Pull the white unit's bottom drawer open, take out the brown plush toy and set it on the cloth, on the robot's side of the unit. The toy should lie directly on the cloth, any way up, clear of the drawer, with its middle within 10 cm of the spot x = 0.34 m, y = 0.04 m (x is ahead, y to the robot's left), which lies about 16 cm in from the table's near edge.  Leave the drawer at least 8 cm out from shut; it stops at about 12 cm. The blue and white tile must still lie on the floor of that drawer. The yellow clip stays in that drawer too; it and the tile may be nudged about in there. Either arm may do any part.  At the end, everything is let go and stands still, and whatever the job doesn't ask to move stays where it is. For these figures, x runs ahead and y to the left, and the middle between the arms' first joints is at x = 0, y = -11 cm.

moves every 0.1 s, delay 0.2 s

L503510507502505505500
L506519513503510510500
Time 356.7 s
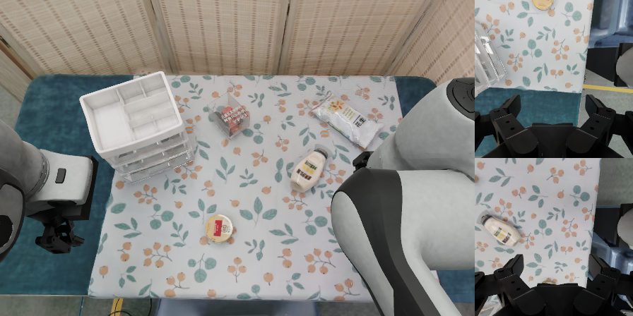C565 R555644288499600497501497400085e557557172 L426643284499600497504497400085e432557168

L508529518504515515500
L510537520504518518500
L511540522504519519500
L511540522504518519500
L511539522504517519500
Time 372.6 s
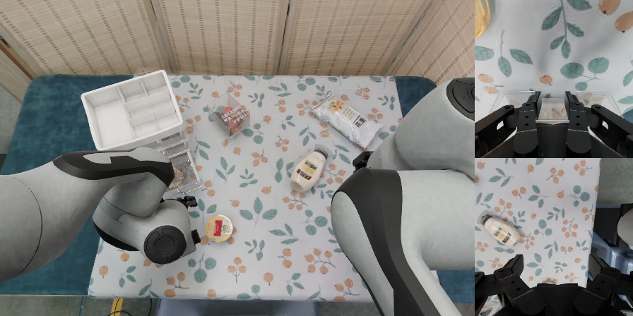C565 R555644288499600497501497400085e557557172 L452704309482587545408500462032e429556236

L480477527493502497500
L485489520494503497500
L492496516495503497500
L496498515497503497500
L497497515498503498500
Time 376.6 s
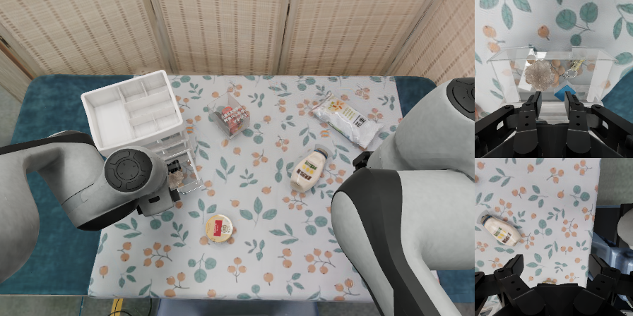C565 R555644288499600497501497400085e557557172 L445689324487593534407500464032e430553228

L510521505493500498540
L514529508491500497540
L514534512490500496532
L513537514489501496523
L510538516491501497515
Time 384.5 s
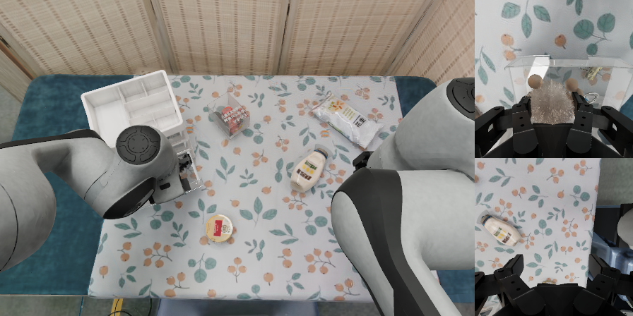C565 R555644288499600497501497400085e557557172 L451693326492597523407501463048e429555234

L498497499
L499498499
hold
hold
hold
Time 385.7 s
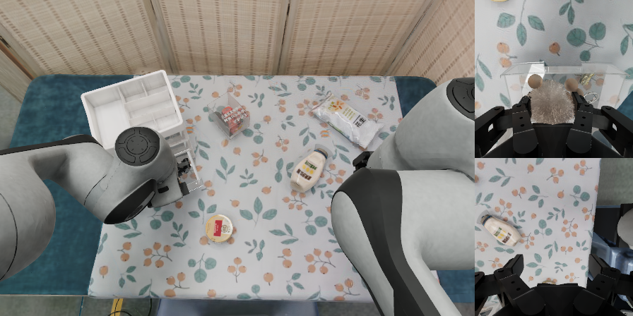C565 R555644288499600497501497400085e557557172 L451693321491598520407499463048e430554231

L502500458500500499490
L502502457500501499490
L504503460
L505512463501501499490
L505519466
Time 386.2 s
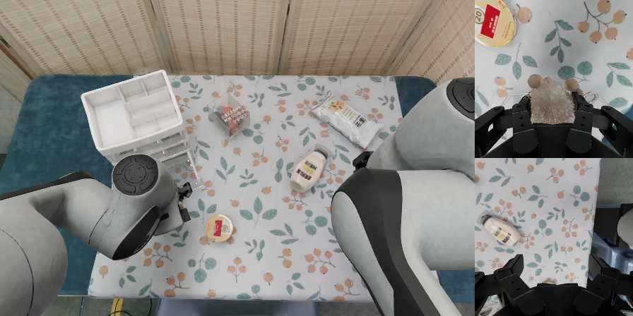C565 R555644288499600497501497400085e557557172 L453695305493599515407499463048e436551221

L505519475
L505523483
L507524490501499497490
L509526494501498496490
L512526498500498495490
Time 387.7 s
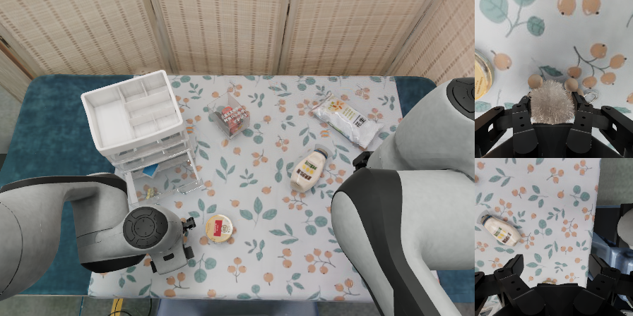C565 R555644288499600497501497400085e557557172 L454711290492598516407499464048e427555235

L505507504
L505506504
L505506504
L504506504
L503505502
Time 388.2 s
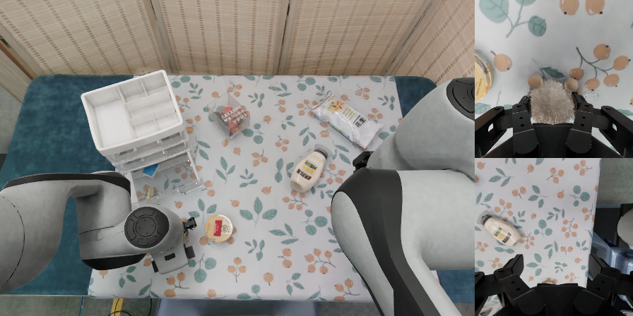C565 R555644288499600497501497400085e557557172 L454712290493598516407499464048e426556237

L502503501
hold
hold
hold
hold
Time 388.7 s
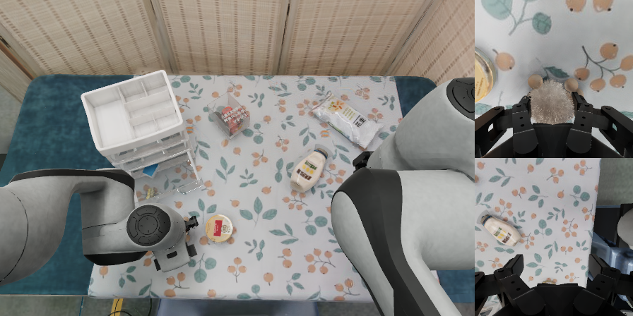C565 R555644288499600497501497400085e557557172 L455713291494599516407500463048e425557239

L500500499500500500537
L500500499500500500537
L500500499500500500537
L500499500500500500529
L499499500500500500520
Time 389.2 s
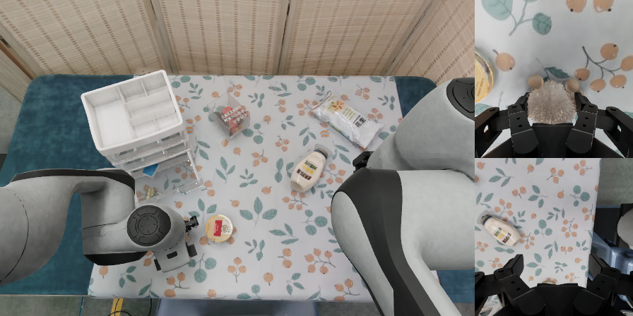C565 R555644288499600497501497400085e557557172 L455713291494599516407500463060e425557239

L499499501500500500511
hold
hold
hold
hold
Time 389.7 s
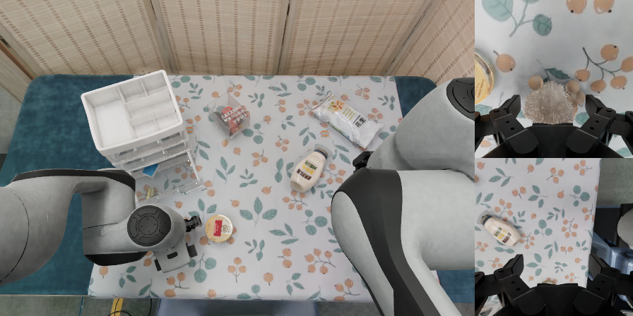C565 R555644288499600497501497400085e557557172 L455713291494599516407500463085e425557239

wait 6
L499490499
L499480499
L500463499
L499448498500501500500
L497433500498502500500e555475389
L495419502496502499500e547480381
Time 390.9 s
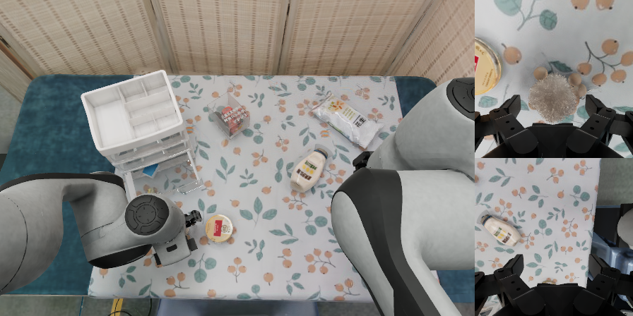C565 R555644288499600497501497400085e557557172 L456708294495599513408501461085e429555232

L496428500497503499500e538485394
L501438496497503498500e527489409
L506450493499503496500e517493427
L507465492500503497500e509497448
L503481492
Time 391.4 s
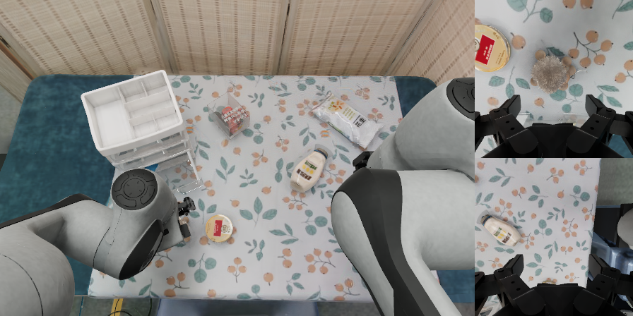C565 R555644288499600497501497400085e557557172 L454695296494599509408498461085e438550215

L499494492
L498500493
L498501494
L499500496
L500499498
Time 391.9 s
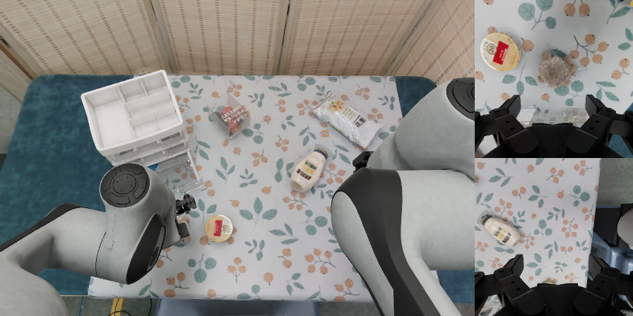C565 R555644288499600497501497400085e557557172 L455688295496599510407500463085e441550204

L500498499
hold
hold
hold
hold
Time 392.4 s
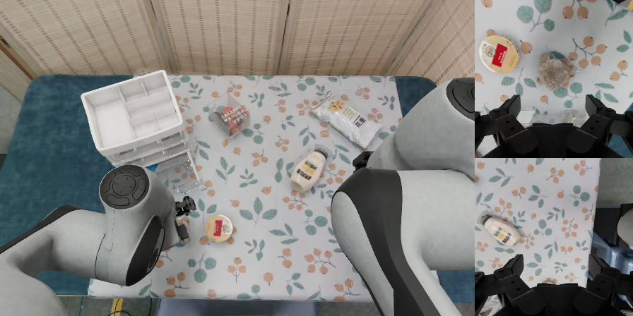C565 R555644288499600497501497400085e557557172 L455688294496599509407500463085e441550204

hold
hold
hold
hold
hold
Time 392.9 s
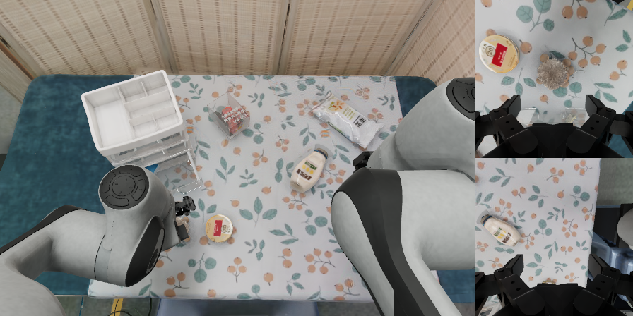C565 R555644288499600497501497400085e557557172 L455688294496599510407500463085e441550203

hold
hold
hold
hold
hold
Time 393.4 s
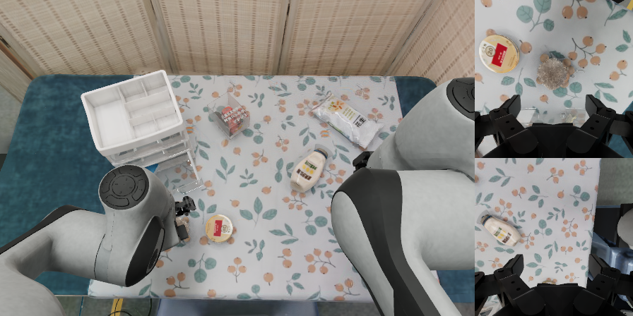C565 R555644288499600497501497400085e557557172 L455688294496599510407500463085e441550203

hold
hold
hold
hold
hold
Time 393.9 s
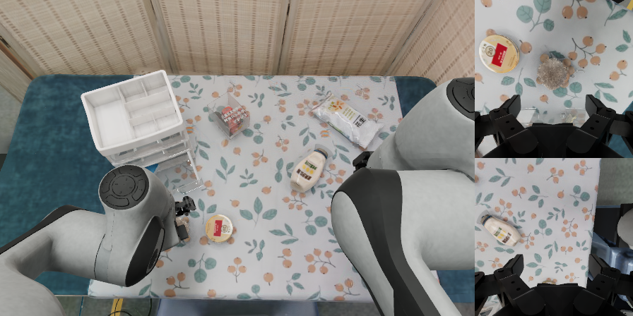C565 R555644288499600497501497400085e557557172 L455688294496599510407500463085e441550203

done
